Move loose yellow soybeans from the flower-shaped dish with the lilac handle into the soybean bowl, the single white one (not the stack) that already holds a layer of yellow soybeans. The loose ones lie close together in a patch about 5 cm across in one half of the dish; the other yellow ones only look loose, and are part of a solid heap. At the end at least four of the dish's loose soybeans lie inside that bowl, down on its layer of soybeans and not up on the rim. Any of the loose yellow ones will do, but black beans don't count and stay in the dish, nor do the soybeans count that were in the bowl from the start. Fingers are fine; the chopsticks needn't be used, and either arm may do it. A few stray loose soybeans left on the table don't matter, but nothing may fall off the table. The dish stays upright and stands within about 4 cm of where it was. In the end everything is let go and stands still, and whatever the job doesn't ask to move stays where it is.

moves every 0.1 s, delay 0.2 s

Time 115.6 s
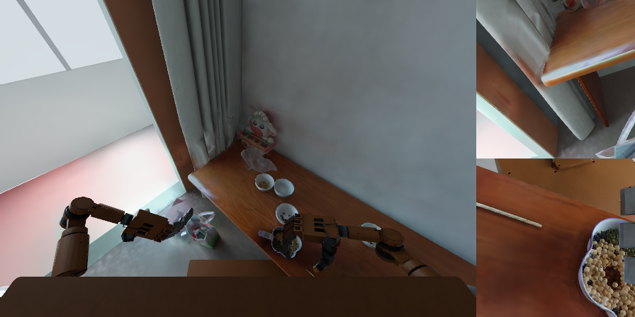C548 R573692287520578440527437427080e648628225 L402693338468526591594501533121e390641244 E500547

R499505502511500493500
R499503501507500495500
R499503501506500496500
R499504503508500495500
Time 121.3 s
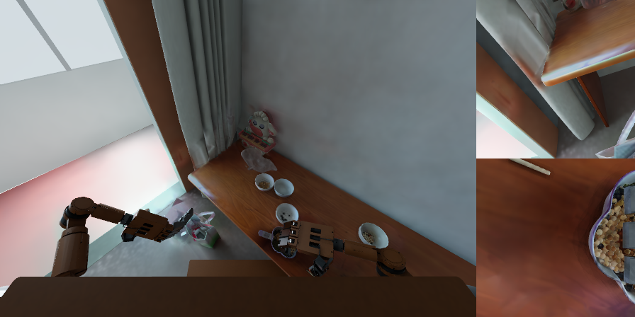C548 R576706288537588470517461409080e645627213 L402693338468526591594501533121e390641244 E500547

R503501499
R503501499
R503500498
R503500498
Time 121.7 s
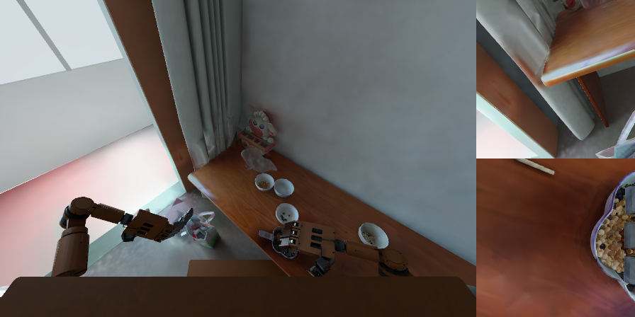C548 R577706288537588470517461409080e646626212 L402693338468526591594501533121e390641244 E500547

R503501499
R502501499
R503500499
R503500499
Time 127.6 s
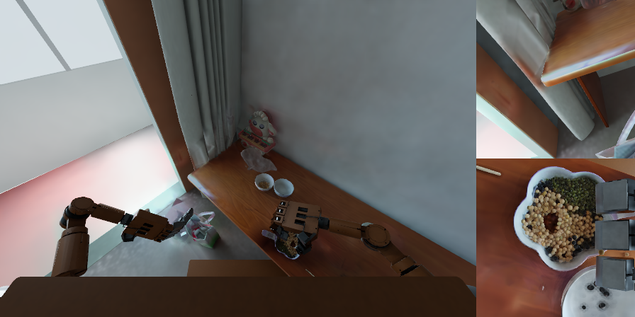C548 R561690304536586464510458410052e643631227 L402693338468526591594501533121e390641244 E500547

R494497513499503501500
R494497513499502501500
R495497512500502501500
R494497512500502501500
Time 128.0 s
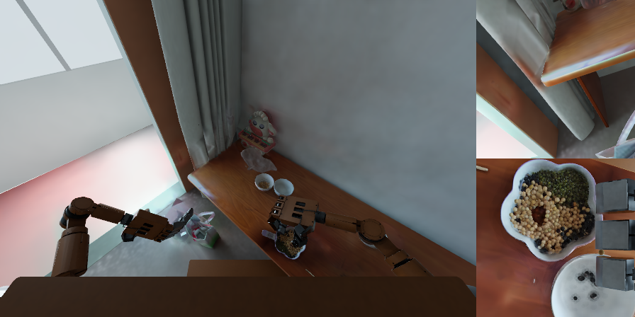C548 R559689309533586462507457410052e641632230 L402693338468526591594501533121e390641244 E500547

R494497512499502501500
R495497513499503501500
R494497513499503501500
R494497513500502501500
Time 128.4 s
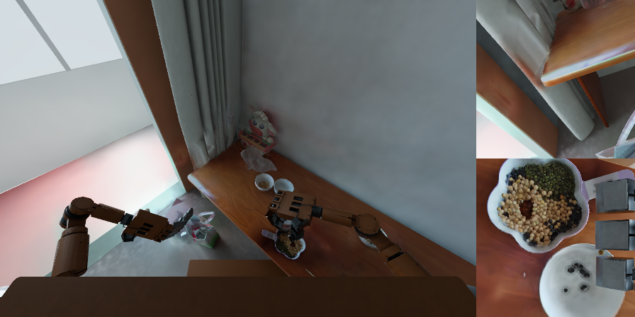C548 R556687314530586459504456410052e638634235 L402693338468526591594501533121e390641244 E500547

R494497513500502501500
R495498512499503501500
R495498512499503501500
R495498513500502501500
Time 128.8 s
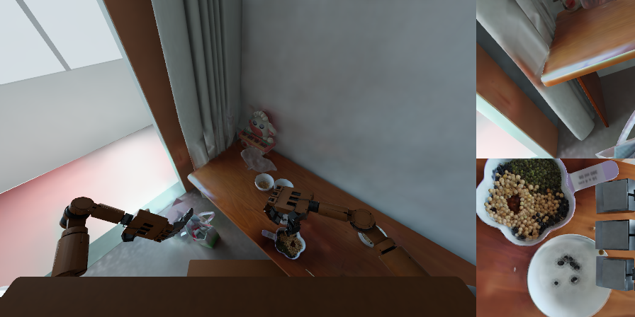C548 R554686319527586457502455411052e636635238 L402693338468526591594501533121e390641244 E500547

R495498513500502502500
R494498513499503502500
R494498513499503501500
R494497514499502501500
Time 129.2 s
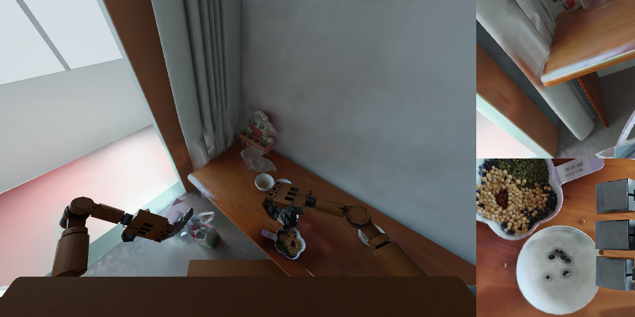C548 R551686325524586455499454411052e633636242 L402693338468526591594501533121e390641244 E500547

R496498512500502501500
R496498512500503501500
R495499513499503501500
R495499514499502501500
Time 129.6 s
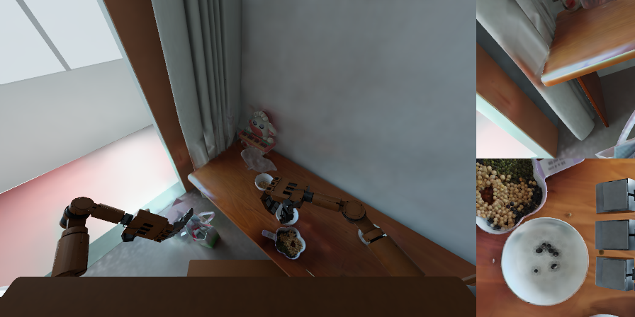C548 R549685330521586454497454411052e630636246 L402693338468526591594501533121e390641244 E500547

R495498513499502501500
R495498514499503501500
R495499514500503501500
R496499511
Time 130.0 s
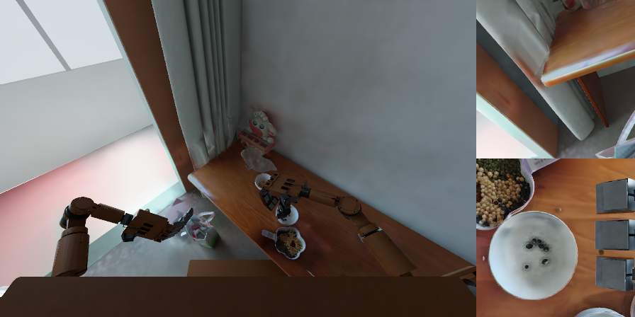C548 R548685336518586452494452412052e628637249 L402693338468526591594501533121e390641244 E500547

R496499511499502501500
R496500513499503501500
R496500514499503501500
R495499514499502502500
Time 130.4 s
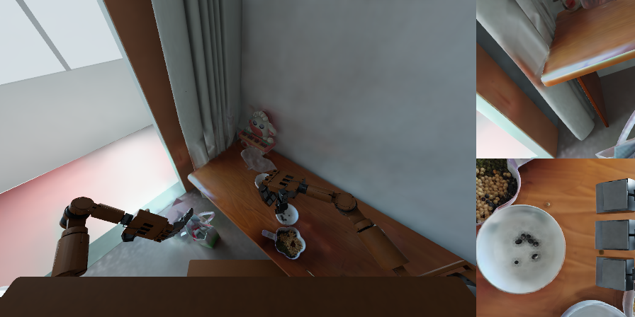C548 R546684340515586451492452413052e625637252 L402693338468526591594501533121e390641244 E500547

R496499514500502501500
R496500513499503501500
R496500511
R497500512500502501500
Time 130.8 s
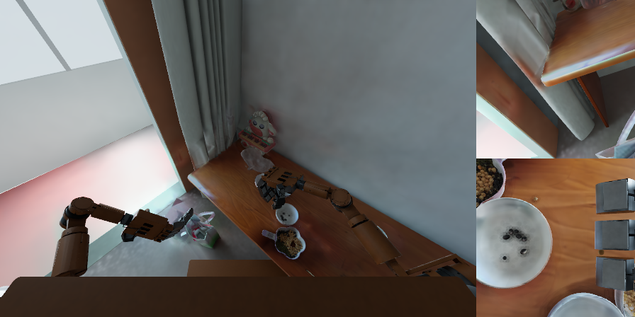C548 R544685347512585449489450414052e622637257 L402693338468526591594501533121e390641244 E500547

R496500514500503501500
R496501514499503501500
R496500514499503501500
R496500513499503502500
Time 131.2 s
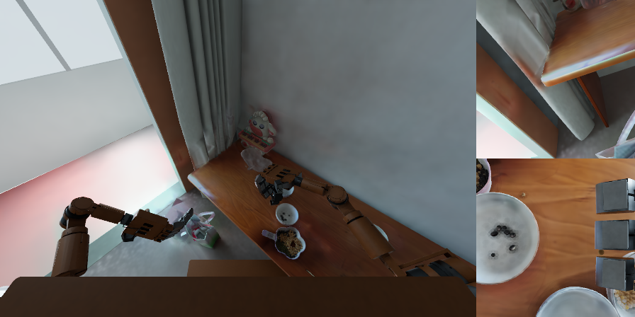C548 R543685352509585448487449415052e619636260 L402693338468526591594501533121e390641244 E500547

R496500514
R497500512500502501500
R497500512499503501500
R496501513499503501500
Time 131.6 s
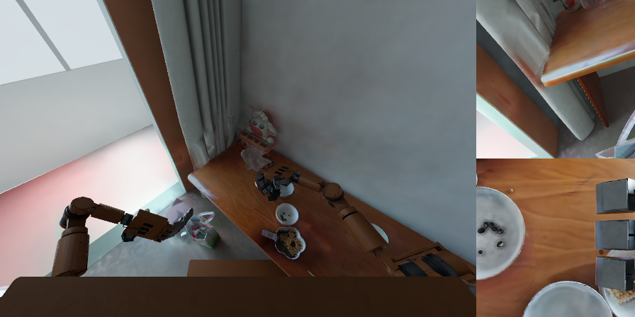C548 R541686357506585447484448416052e616635264 L402693337468526591594501533121e390641244 E500547

R496501514499502501500
R496501514499502502500
R497501514499503502500
R496500514499503501500
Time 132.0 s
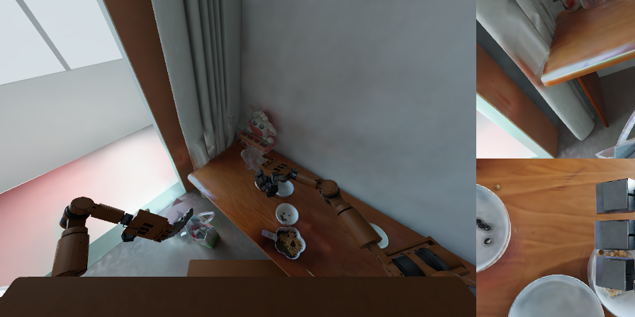C548 R540687363503584445482447417052e613634267 L402693338468526591594501533121e390641244 E500547

R497500512500502501500
R497501512500502501500
R496502513499503502500
R496501513499503501500
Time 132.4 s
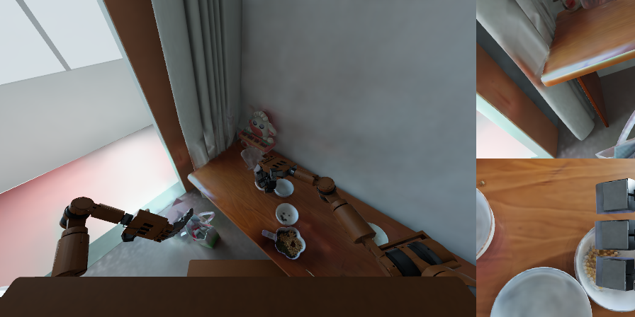C548 R539687368499583445480446418052e609633271 L402693338468526591594501533121e390641244 E500547

R497500512499503501500
R498502511500502501500
R497502510499502501500
R497500508499502501500
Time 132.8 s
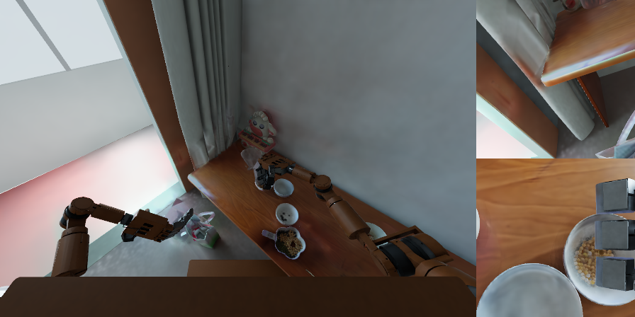C548 R538688373496583444477445420052e606632274 L402693338468526591594501533121e390641244 E500547

R498500507
R499503505500501501500
R499505503
R498505502500500502500
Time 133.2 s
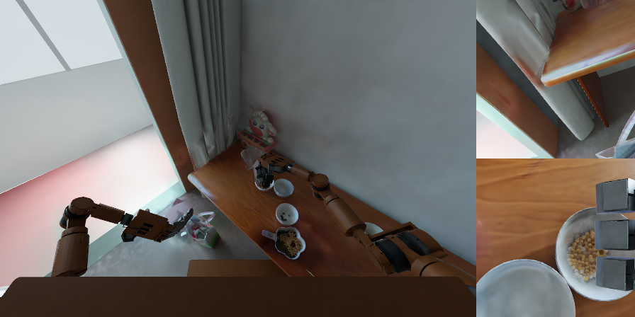C548 R537689376494583444476444420052e604631276 L402693338468526591594501533121e390641244 E500547

R498504502
R499503502
R499503501500501501500
R499503501
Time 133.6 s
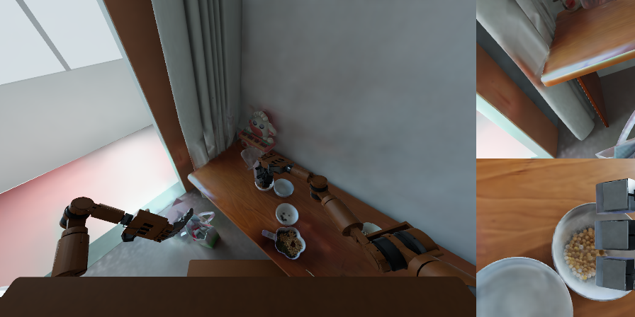C548 R537691377493583444477444420052e602630277 L402693338468526591594501533121e390641244 E500547

R499502501
R500503500
R500503500
R500502500
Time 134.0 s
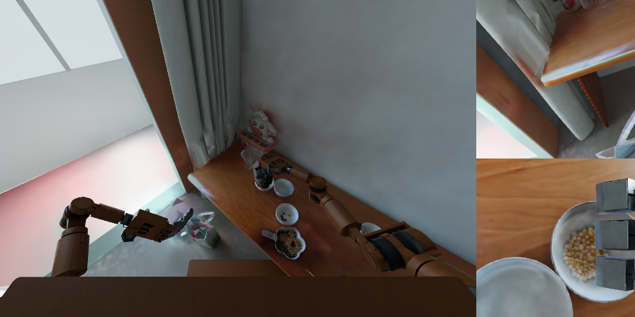C548 R537692377492583444477444420052e601630277 L402693338468526591594501533121e390641244 E500547

R499502500
R499503500
R500503500
R500502500
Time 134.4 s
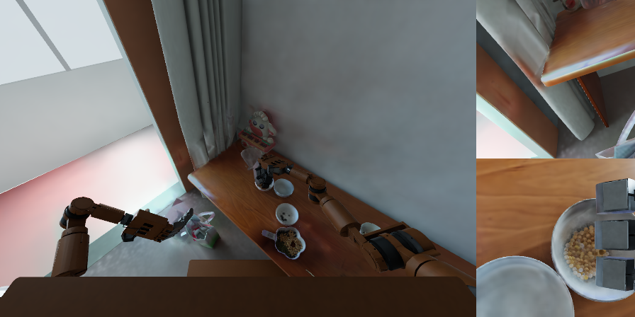C548 R537693377492583444477444420052e600630277 L402693338468526591594501533121e390641244 E500547

R499502500
R499502500
R499503500
R500503500
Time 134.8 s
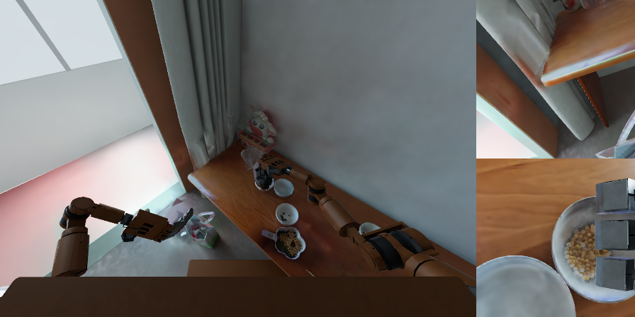C548 R537695377492583444477444421052e599630278 L402693338468526591594501533121e390641244 E500547

hold
hold
hold
hold
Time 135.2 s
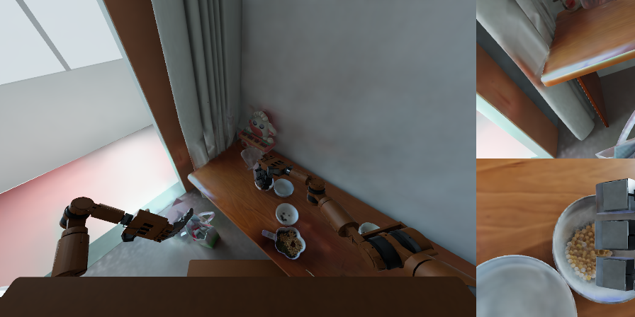C548 R537695377492583444477444421052e599630277 L402693338468526591594501533121e390641244 E500547

hold
R502498498
R504496496
R504497496
R505499495500500500508
R504499495500500501508
R504499496
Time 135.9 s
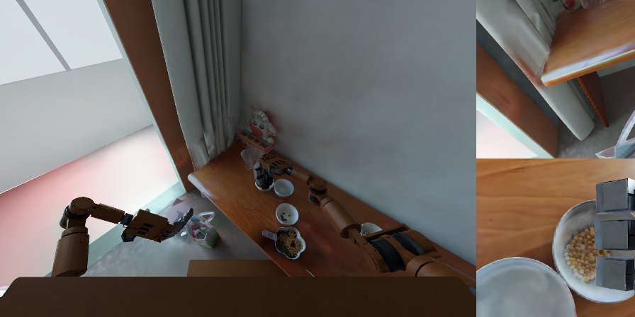C548 R537693376491583445477444420055e600631276 L402693338468526591594501533121e390641244 E500547

R503499497
R503499497500500499507
R503499497500500499508
R503500496
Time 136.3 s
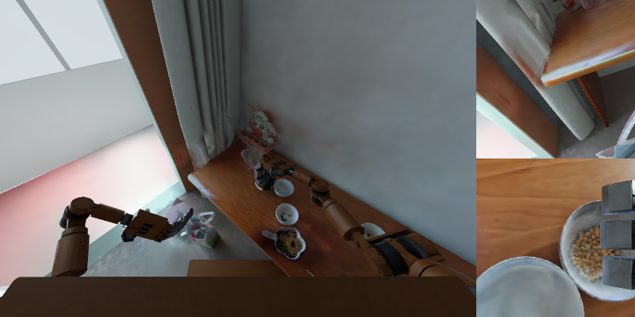C548 R539692375490583445478444420065e602632274 L402693338468526591594501533121e390641244 E500547

R503500497
R503500498
R502500498
R501500498
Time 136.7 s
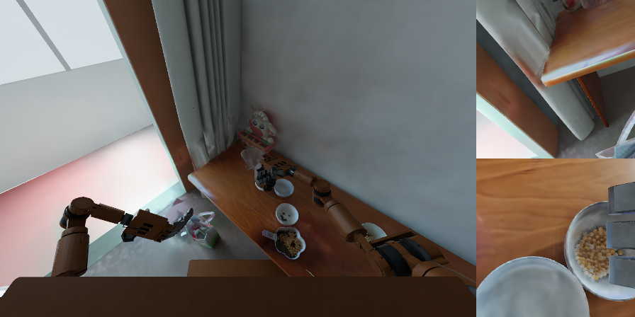C548 R540692374491583445477444420066e604632273 L402693338468526591594501533121e390641244 E500547

R502500498500500500508
R502500498500500500508
R502499498
R502499497
